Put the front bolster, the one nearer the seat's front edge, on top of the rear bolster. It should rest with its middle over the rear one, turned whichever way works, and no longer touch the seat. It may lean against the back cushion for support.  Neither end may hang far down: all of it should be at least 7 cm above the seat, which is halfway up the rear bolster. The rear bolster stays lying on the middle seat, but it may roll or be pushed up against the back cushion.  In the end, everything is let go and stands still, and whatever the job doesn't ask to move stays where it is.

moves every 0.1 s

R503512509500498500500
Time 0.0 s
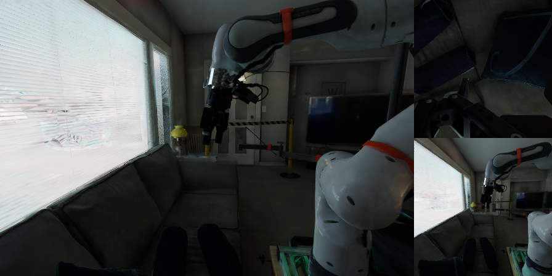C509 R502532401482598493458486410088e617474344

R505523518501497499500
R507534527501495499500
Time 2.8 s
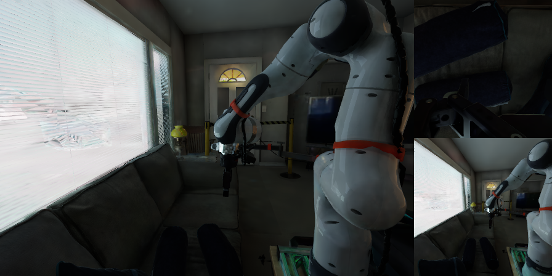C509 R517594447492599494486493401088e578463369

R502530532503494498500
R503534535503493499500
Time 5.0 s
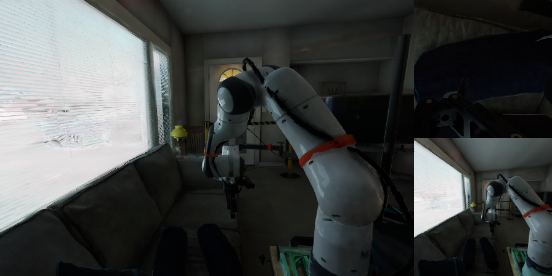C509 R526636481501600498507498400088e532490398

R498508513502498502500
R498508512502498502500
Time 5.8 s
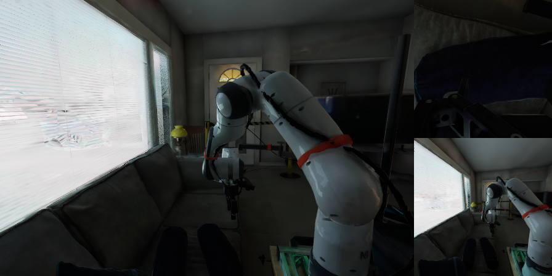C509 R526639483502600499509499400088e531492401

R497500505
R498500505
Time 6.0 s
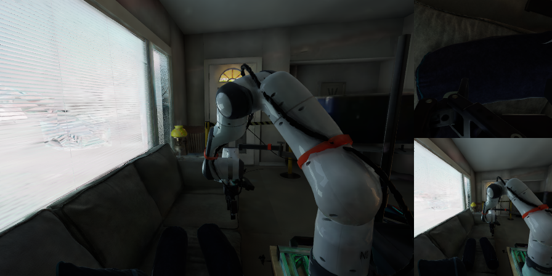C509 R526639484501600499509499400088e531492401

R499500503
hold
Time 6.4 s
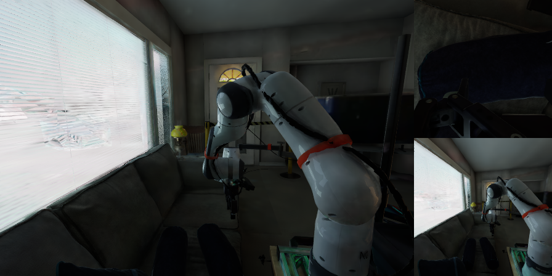C509 R526639485500600500510500400088e532493402

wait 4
R508512496
R516524493
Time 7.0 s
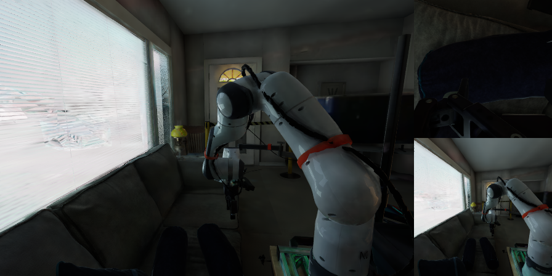C509 R526640484499600500510500400088e532493402

R524535489
R523532489
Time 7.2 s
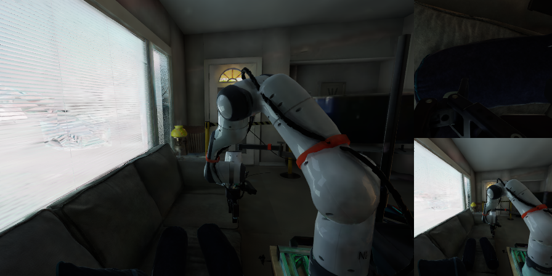C509 R529645483499600500509500400088e532495405

R523535489
R520536490
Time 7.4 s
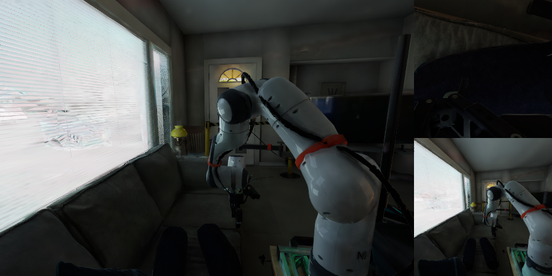C509 R532651482499600500509500400088e533498407

R519540490
R516532492
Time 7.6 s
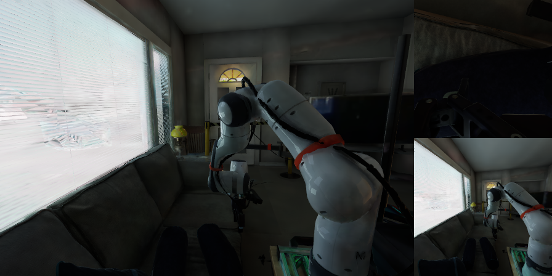C509 R535656480500600500509500400088e533501410

R513535495500500501500
R510538498
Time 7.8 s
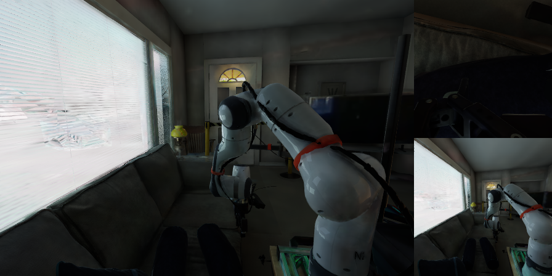C509 R537661479499600500509500400088e534504413

R509543500
R507536501500499501500
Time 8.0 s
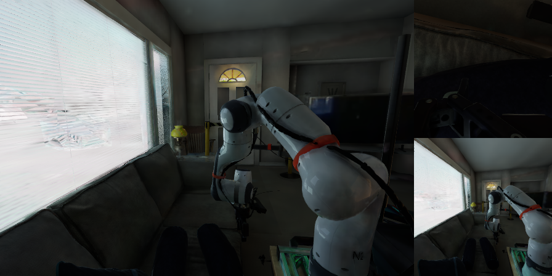C509 R539667478499600500509500400088e536507416

R506540502499499502500
R504542503500499503500
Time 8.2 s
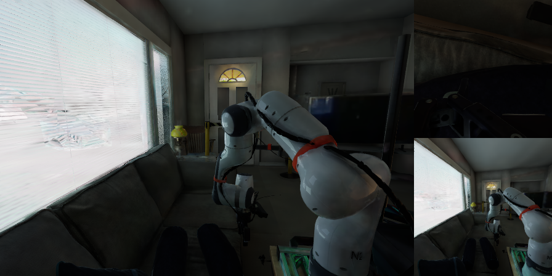C509 R540672478498600499509500400088e537511419

R503547503500500504500
R503539503500500504500
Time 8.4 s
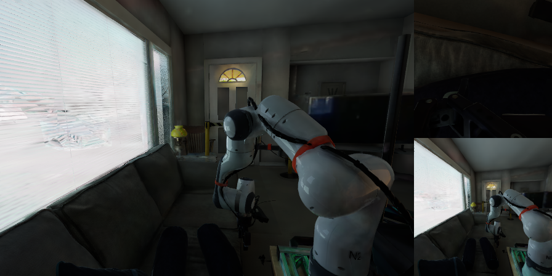C509 R540678478496600499509500400088e539516423

R498541504499500506500
R492543505499500509500
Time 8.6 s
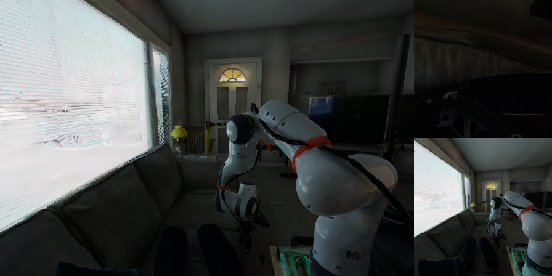C509 R540684478493600499509499400088e543520426

R489542506500500510500
R478536504500501513500
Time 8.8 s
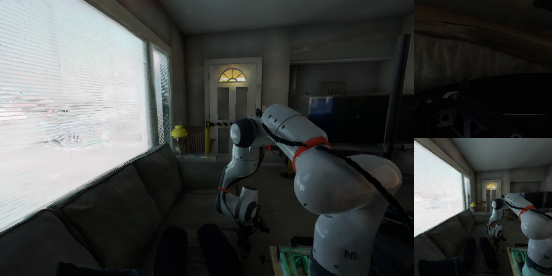C509 R538689478488599498509499400088e547525429

R469530502499503516500
R460520495500507516500
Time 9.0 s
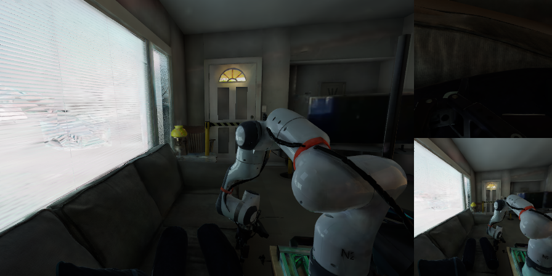C509 R533693478480598498507499400088e552529432

R456512490500510514500
R464507488500509510500
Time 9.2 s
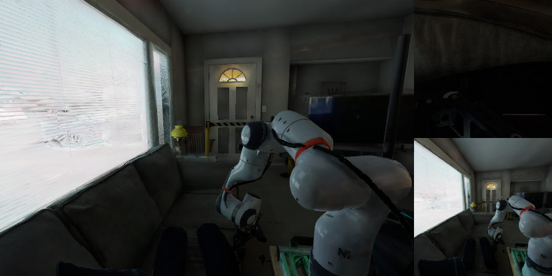C509 R528694477473596500501500400088e557531433

R458507488500509510500
R454508488500508510500
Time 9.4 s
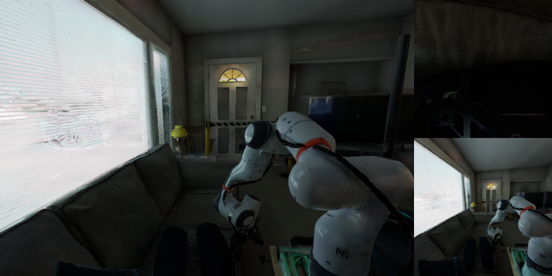C509 R522694476468595502497501400088e561533434

R456509490500507510500
R454509494500506511500
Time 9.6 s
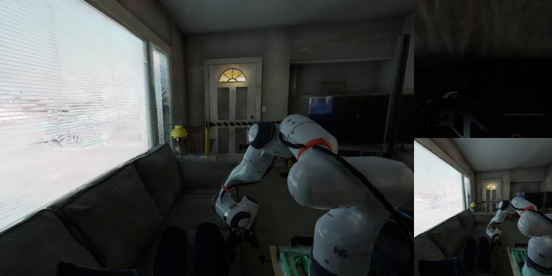C509 R516694474464593503493501400088e564535435

R453510497500506511500
R456510499500505511500
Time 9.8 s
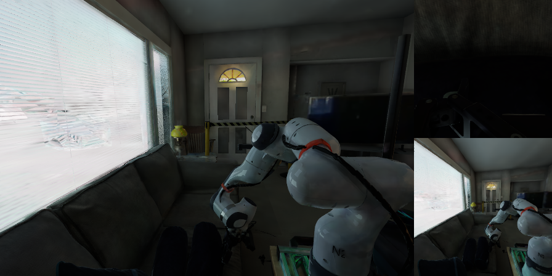C509 R509693475459591505489501401088e567538436

R454511500500504511500
R451512500501503512500
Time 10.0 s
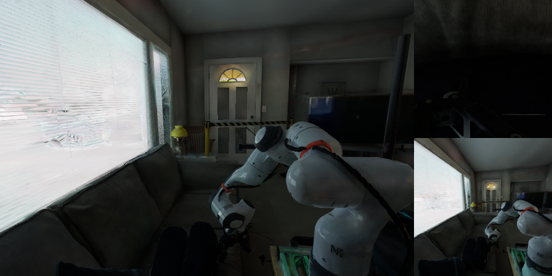C509 R503693475454589506487501401088e570542436

R454512500501502511500
R452515501501501513500
